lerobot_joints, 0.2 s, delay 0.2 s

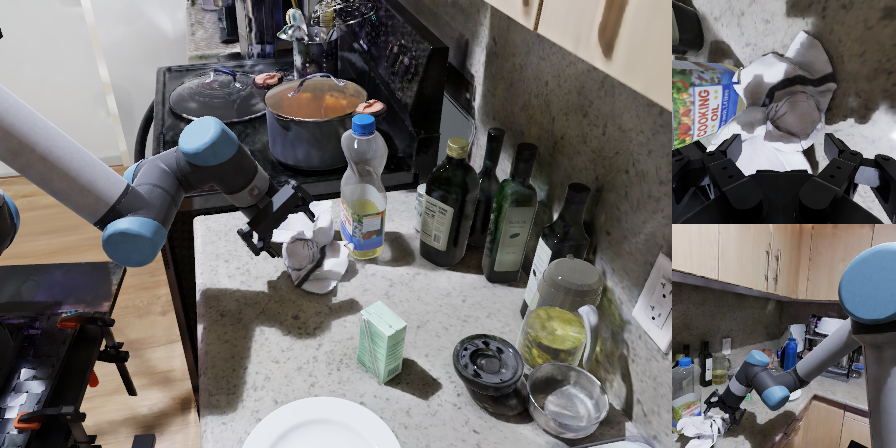R joints -186 -77 124 -162 -72 56, 570 147 69, 42 26 -87, -74 -45 -50, 85. Camera 578 -691 719, 7 80 -60, 100 -9 0
{"j1.pos": -186.4, "j2.pos": -76.7, "j3.pos": 124.4, "j4.pos": -162.1, "j5.pos": -72.1, "j6.pos": 56.3, "grip.pos": 100}

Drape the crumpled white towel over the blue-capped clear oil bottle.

{"j1.pos": -186.1, "j2.pos": -73.6, "j3.pos": 124.7, "j4.pos": -165.8, "j5.pos": -72.3, "j6.pos": 56.9, "grip.pos": 100}
